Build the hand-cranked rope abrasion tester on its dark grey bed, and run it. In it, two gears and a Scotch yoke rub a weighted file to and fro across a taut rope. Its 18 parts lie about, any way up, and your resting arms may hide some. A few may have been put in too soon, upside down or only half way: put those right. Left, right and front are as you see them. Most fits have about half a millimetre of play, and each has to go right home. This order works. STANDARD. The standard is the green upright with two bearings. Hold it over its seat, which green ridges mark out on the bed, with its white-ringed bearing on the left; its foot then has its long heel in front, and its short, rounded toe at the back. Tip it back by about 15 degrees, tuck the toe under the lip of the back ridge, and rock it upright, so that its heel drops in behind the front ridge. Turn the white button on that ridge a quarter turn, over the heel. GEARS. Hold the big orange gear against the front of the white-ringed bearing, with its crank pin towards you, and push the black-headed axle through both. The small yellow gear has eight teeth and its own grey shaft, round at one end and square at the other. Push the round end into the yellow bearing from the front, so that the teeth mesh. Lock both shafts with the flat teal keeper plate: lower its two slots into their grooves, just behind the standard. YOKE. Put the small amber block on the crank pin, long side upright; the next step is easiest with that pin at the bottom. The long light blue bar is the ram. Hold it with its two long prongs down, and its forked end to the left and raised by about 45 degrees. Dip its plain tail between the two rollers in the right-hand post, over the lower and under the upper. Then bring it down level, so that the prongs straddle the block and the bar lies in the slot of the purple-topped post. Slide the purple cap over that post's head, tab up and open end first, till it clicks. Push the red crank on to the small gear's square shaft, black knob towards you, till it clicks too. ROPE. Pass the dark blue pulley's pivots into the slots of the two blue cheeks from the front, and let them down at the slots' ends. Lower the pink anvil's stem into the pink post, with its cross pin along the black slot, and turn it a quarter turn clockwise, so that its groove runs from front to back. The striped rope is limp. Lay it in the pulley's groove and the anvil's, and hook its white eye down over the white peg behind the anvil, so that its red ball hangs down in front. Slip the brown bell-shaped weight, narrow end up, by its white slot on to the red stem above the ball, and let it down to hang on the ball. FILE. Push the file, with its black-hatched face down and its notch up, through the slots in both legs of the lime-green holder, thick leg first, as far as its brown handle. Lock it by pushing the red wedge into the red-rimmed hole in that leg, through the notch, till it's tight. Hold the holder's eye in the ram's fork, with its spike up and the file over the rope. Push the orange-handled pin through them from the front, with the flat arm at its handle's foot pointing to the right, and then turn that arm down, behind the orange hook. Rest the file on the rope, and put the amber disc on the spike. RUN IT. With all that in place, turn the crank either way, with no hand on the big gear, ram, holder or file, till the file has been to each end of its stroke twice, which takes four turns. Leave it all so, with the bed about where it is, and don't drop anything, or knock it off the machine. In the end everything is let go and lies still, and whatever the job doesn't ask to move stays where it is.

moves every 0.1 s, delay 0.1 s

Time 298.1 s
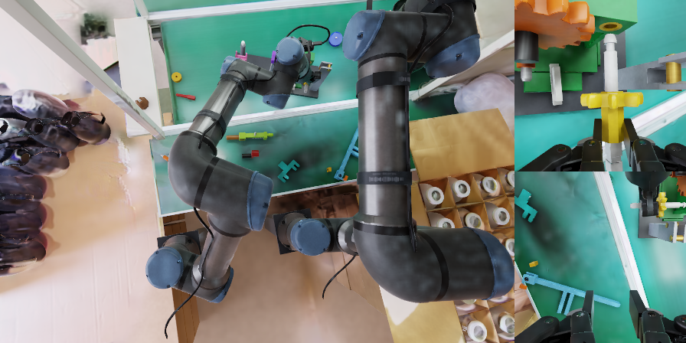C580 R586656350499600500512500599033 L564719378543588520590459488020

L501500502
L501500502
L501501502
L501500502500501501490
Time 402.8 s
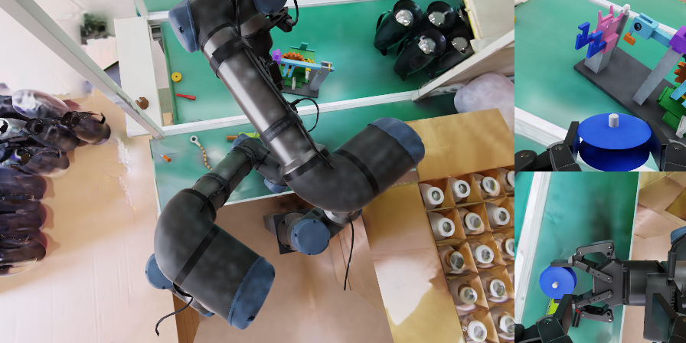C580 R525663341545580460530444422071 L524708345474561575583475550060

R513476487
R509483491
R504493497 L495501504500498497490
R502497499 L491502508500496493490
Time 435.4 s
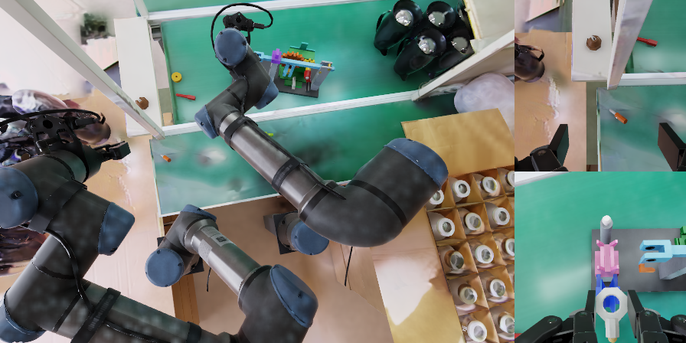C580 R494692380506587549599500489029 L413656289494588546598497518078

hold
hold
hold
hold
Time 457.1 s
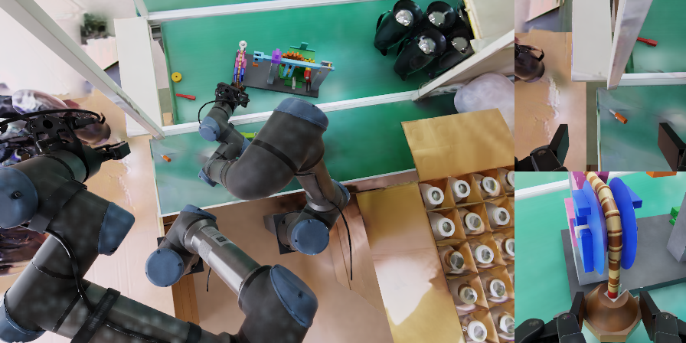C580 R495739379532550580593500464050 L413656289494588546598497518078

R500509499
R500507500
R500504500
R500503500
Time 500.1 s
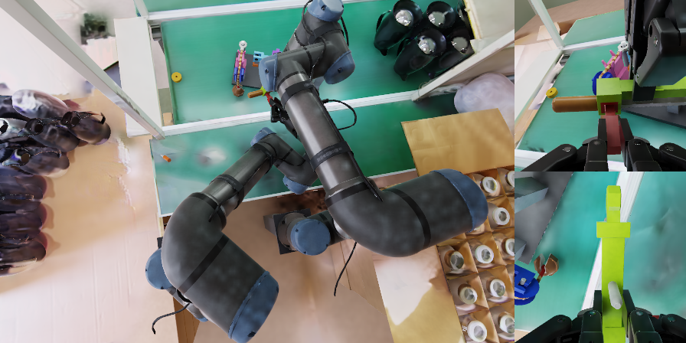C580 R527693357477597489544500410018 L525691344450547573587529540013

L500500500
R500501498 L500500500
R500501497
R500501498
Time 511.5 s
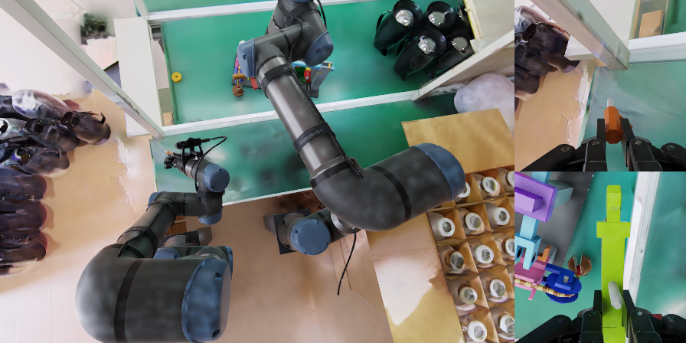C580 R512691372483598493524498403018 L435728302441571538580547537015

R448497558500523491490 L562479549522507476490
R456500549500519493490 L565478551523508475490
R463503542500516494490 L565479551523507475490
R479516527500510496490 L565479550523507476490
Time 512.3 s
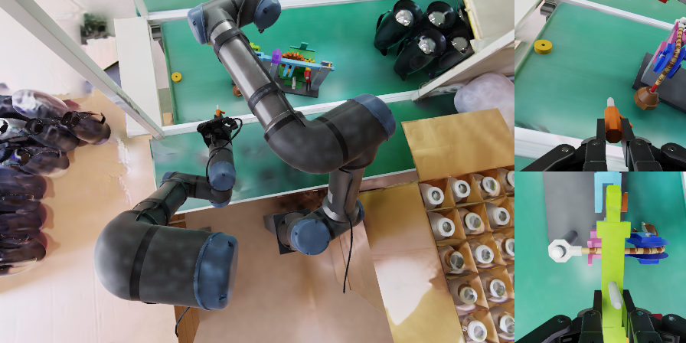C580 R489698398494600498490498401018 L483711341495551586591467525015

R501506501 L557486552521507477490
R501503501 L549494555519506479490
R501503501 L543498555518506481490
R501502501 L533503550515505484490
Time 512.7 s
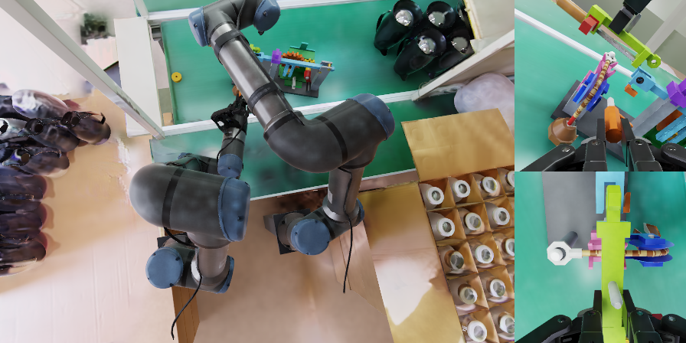C580 R490699398494600498490497401018 L501707361514526596580440505015

L528504543513504487490
L518504530508503491490
L513503521505502494490
L505501508502501497490
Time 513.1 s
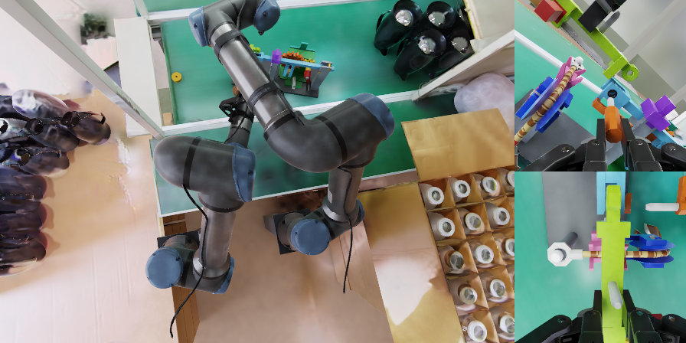C580 R490699398494600498490497401018 L509708373520512597571430494015

L502501504
hold
hold
hold
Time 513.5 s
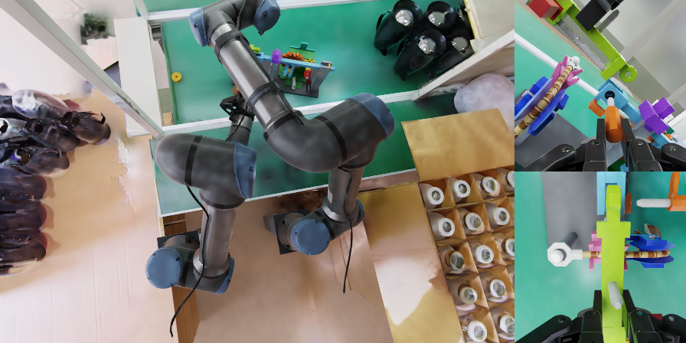C580 R490699398494600498490497401018 L509709374521511597570429493015

hold
R500503500
R500506500500500501490
R500509499
R500511499
R500507499
R499506499
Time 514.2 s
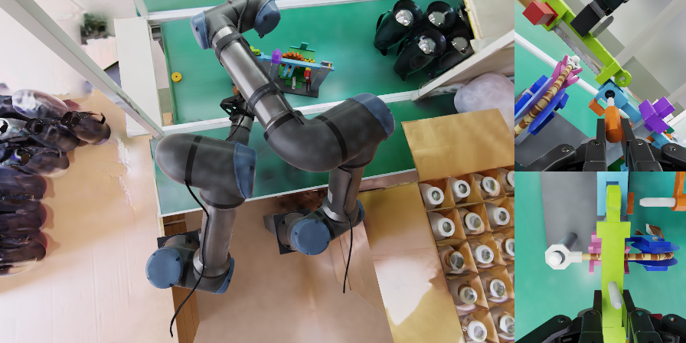C580 R490703398494600498490497401018 L509709374521511597570429493015

R500505499
R500507499
R499507500
R499508500
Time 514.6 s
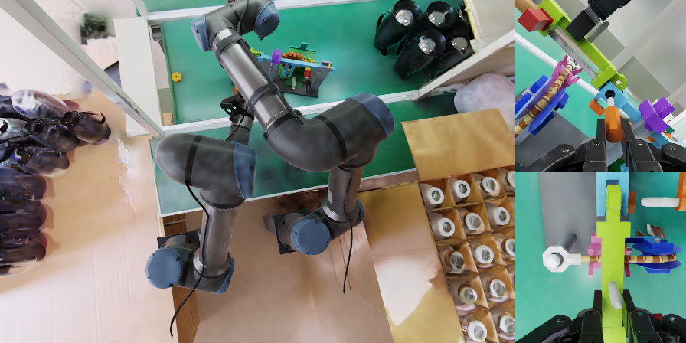C580 R490704398494600498490497401018 L509709374521511597570429493015

R499508500
R500508499
R500507499
R500506499
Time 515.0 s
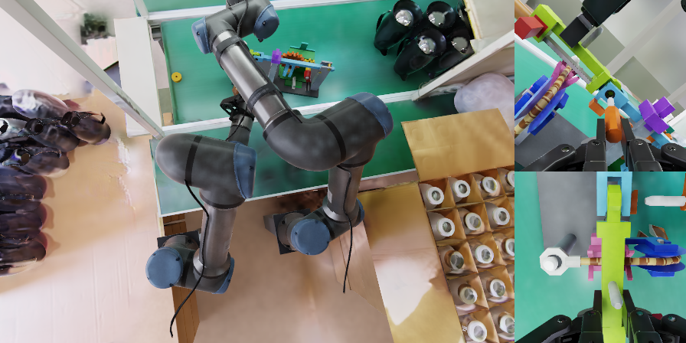C580 R490707398494600498490497401018 L509709374521511597570429493015

R500504500
R500503500
hold
hold
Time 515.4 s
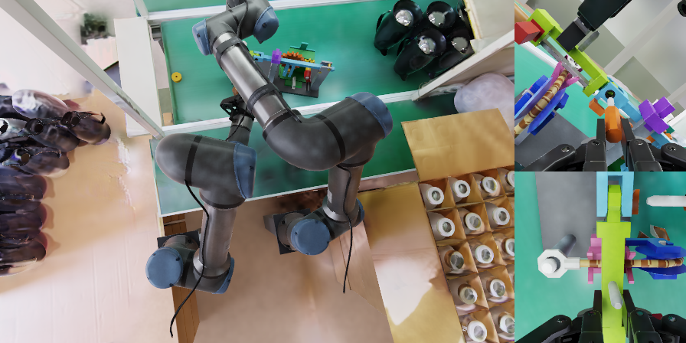C580 R490708398494600498490497401018 L509709374521511597570429493015

hold
R499501499
R499501499
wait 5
L500500502
L500500503
L501500503
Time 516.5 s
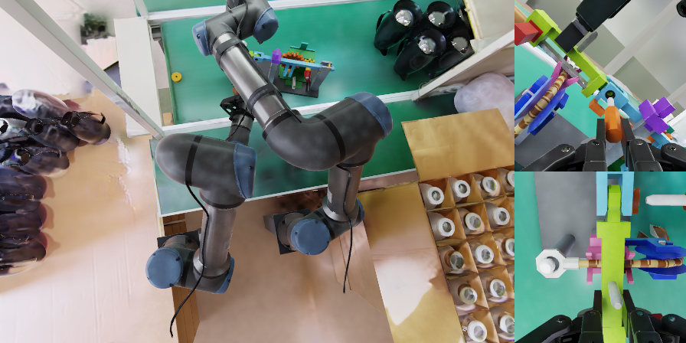C580 R490708398494600498490497401018 L509709375521511597570429493015

L500501502
L500501503
L500501503
L500500502
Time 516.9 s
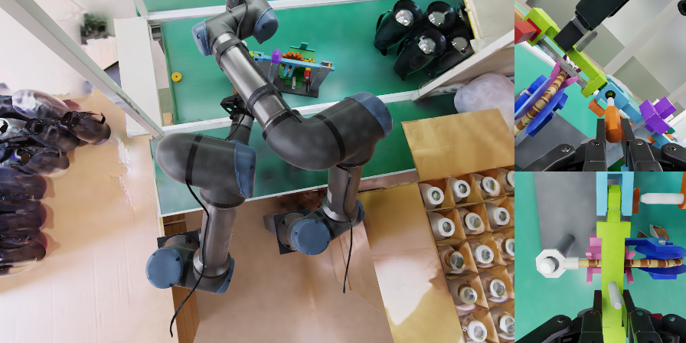C580 R490709398494600498490497401018 L510709376521511597570429493015

L500500502
L500500502
L500500503
L500500503
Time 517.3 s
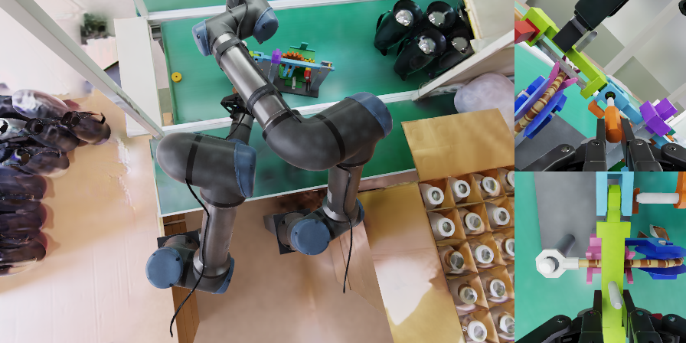C580 R490709398494600498490497401018 L510709376521511597570429493015

L500500503
L500500503
L499500503
L499500503
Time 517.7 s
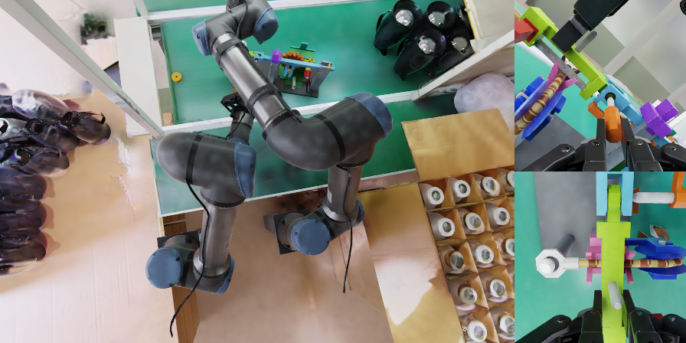C580 R490709398494600498490497401018 L510709377521511597570429493015

L499500502
L499500503
L499500503
L499500503
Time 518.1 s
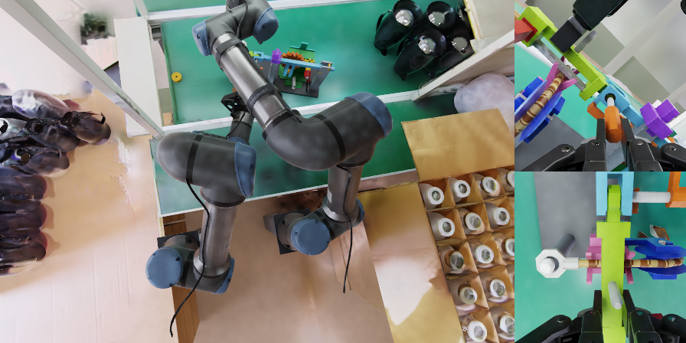C580 R490709398494600498490497401018 L510709378521511597570429493015

L499500502
L499500502
L499500502
L499500502
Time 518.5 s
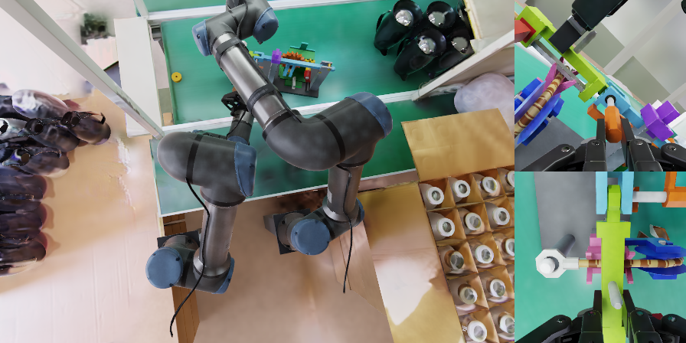C580 R490709398494600498490497401018 L510709379521511597570429493015

L499501503
L499501503
L499501502
hold
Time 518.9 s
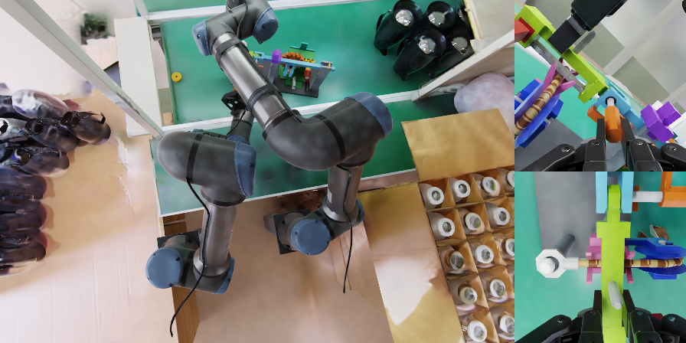C580 R490708398494600498490497401018 L510709379521510597570429493015

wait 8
L499500501
L500500502500499500490
L500500503
L500500502
L501499502
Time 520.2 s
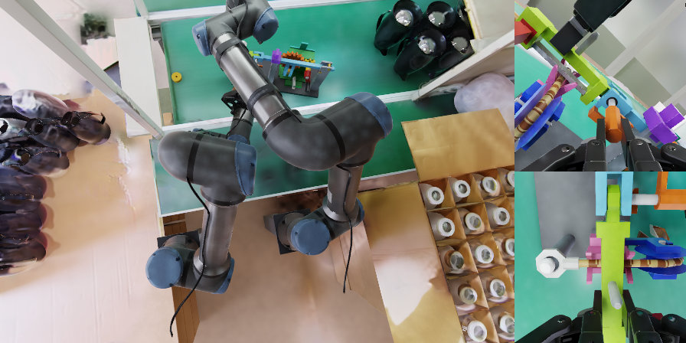C580 R490708398494600498490497401018 L510709380520511597570429493015

L501499502
L501499503
L501499503
L501499503
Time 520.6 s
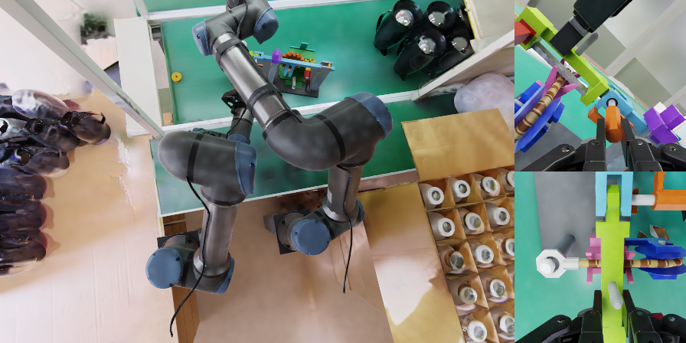C580 R490708398494600498490497401018 L510709381520511597570429494015

L501499503
L501499503
L501499503
L501499502
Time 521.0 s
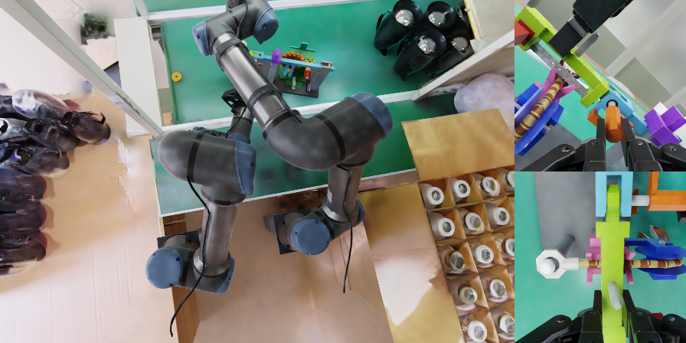C580 R490708398494600498490497401018 L510709382520511597570429494015

L501499502
L501499502
L501499503
L501499502
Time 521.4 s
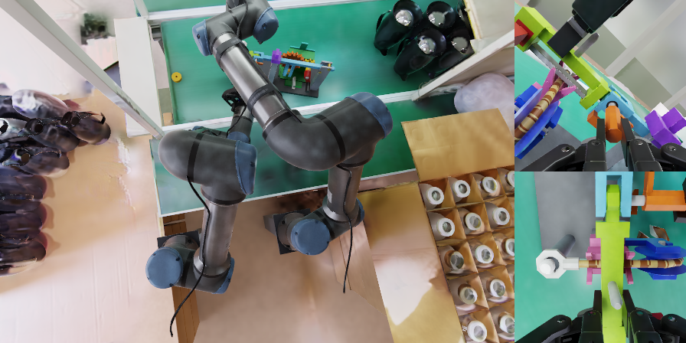C580 R490708398494600498490497401018 L510709383520511597570429494015

L501499503
L501499503
L502499503
L502499502
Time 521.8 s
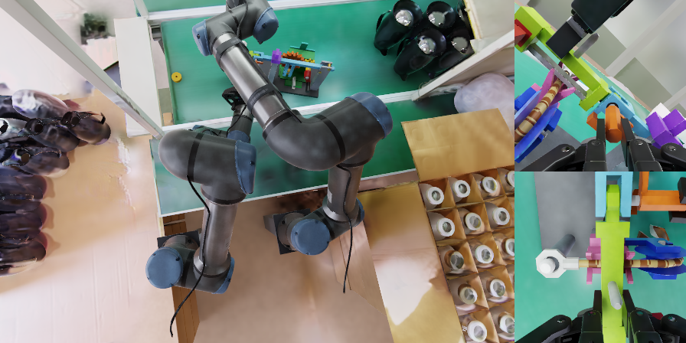C580 R490708398494600498490497401018 L510709384520511597570429494015

L502499502
L501499503
L501499503
L502499503
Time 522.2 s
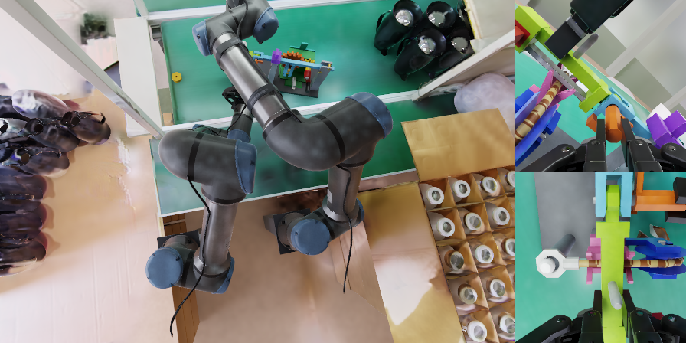C580 R490708398494600498490497401018 L510709385520511597570429494015

L502499502
L501499502
hold
hold
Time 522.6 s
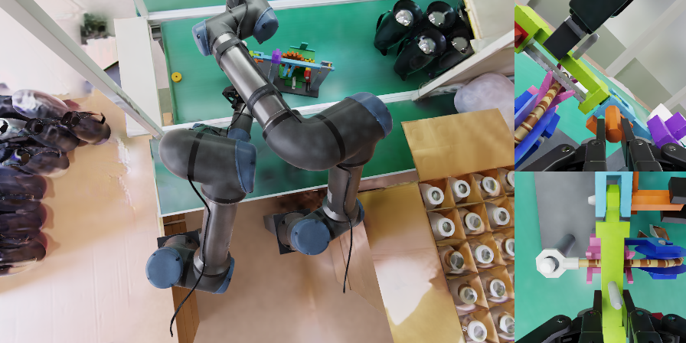C580 R490708398494600498490497401018 L510709386520511597570429494015

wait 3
R500501500499500500518
R500501500499500500518
R500501500499500500518
R502501500500500500511
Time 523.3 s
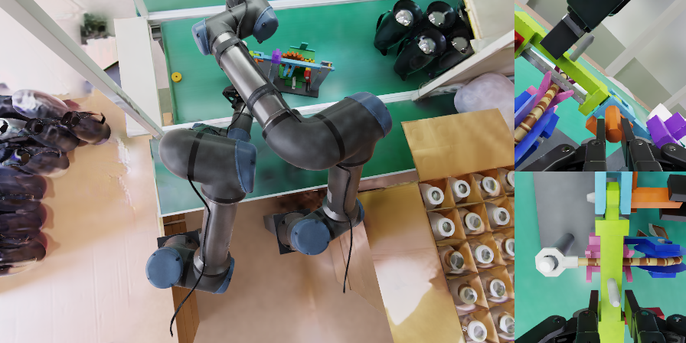C580 R489708398493600497490497401036 L511709386520511597570429493015

hold
hold
hold
hold
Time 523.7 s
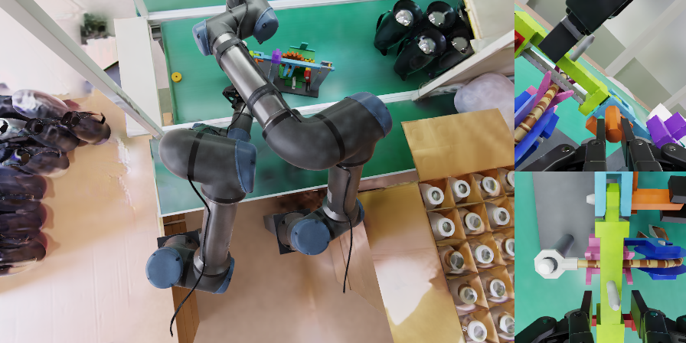C580 R490709398493600497490497401036 L510709386520511597570429493015

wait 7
R500493500
R501486500
R501474501
R502468501
R501472501
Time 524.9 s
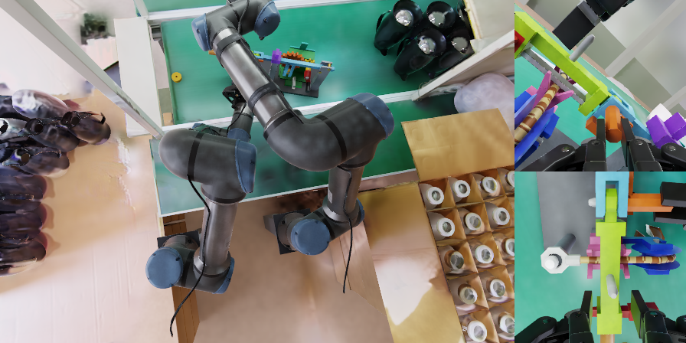C580 R490703398493600497490497401036 L510709386520511597570429493015

R502481500
R501492500
R500496500
hold
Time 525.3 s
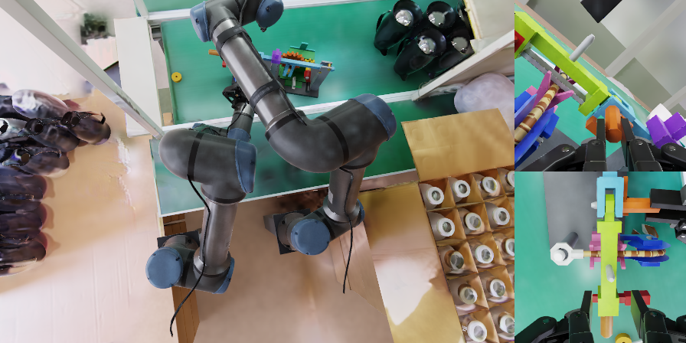C580 R491696398493600497490497401036 L511709386520511597570429493015

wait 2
L500500500501500505490
L500500500501500509490
L500500500502500518490
L500500500503500524490
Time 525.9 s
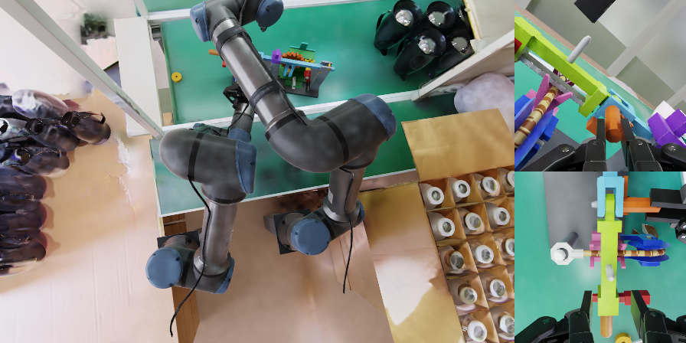C580 R491696398493600497490497401036 L511709386519511598577436493015

L500500500504500529490
L500500501504499529490
L500500501503499530490
L500500500503500530490
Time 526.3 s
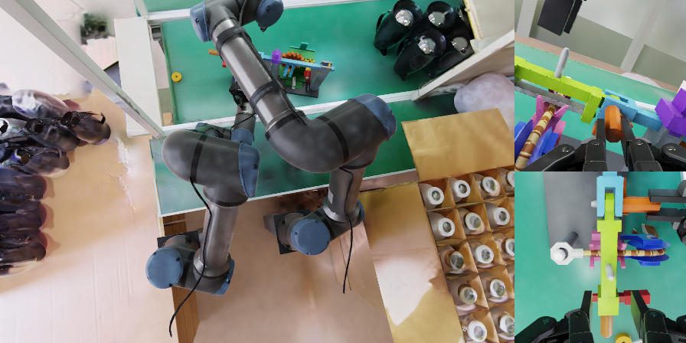C580 R491696398493600497490497401036 L511709386513513598595469491015

L499500500503500530490
L500499500504500529490
L500500501504500530490
L500501500503500530490
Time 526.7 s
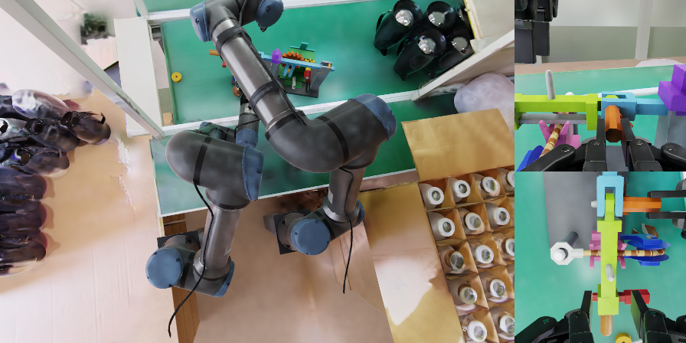C580 R491696398493600497490497401036 L510709386508513599599507491015

L500501500503500530490
L500501500503500530490
L500501501504500530490
L500501500504500530490
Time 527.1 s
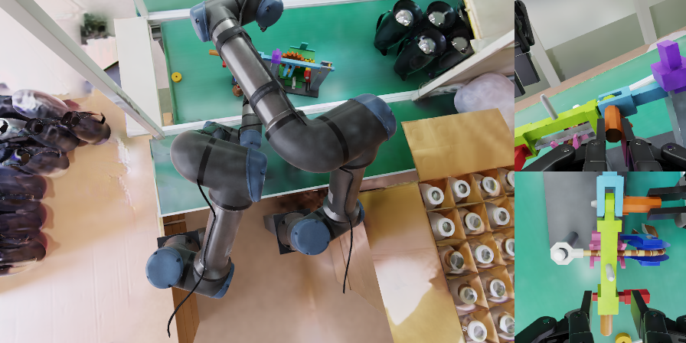C580 R491696398493600497490497401036 L510709386504512599590544491015

L500501500503500527490
L500501500503500525490
L500501500502500518490
L500501500502500513490
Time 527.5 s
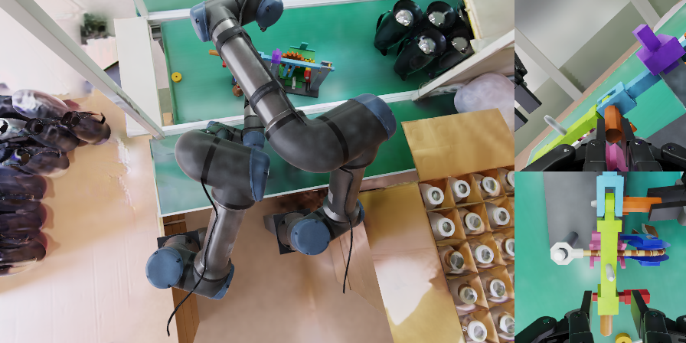C580 R491696398493600497490497401036 L510709386500509600571570494015

L500501500500500505490
hold
hold
hold
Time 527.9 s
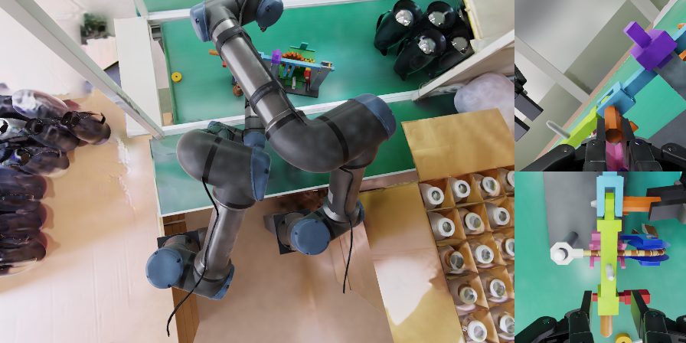C580 R491696398493600497490497401036 L510709386500508600568573494015

hold
L500501500500500500514
L500501500500499500508
L500501500500500500508
